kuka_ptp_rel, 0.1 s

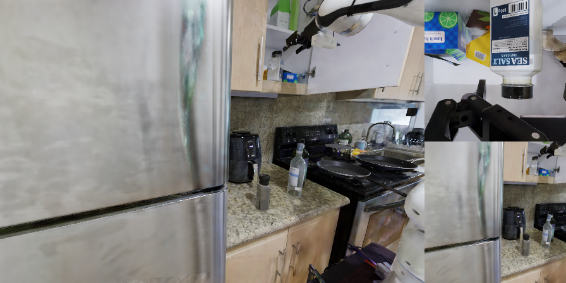R joints 1 -18 -11 -89 8 141 -12, 594 -105 796, 93 -4 -36, 4 100 1, 88. Camera -61 617 484, 91 -37 -21, -38 -93 0

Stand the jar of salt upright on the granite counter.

PTP_REL {A1 0.09, A2 0.04, A3 -0.11, A4 0.11, A5 0.21, A6 -0.18, A7 -0.14}
